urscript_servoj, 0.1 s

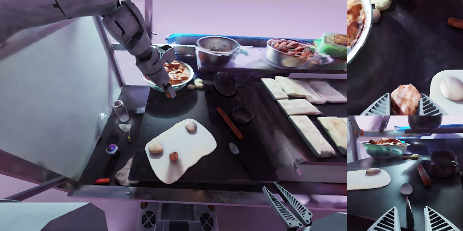R joints -131 -14 21 -100 34 52 43, 153 -326 57, 92 33 -22, 34 -94 0, 35. L joints -46 51 90 -111 -122 65 31, 526 56 181, 29 -30 -91, -74 -68 -1, 37. Base. Head 0 50. Camera 51 23 580, 64 2 -77, 3 -100 0
servoj([-2.2930, -0.2397, 0.3714, -1.7492, 0.5952, 0.9091, 0.7420]) # right
rq_move(181) # right
servoj([-0.8067, 0.8954, 1.5787, -1.9395, -2.1349, 1.1418, 0.5399]) # left
rq_move(176) # left
set_base([0.000, 0.000, 0.0000])
set_head([0.0000, 0.8778])

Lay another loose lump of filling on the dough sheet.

rq_move(178) # right
servoj([-0.7159, 0.8888, 1.5775, -2.0685, -2.0498, 1.1418, 0.5446]) # left
rq_move(181) # left
set_base([0.000, 0.000, 0.0004])
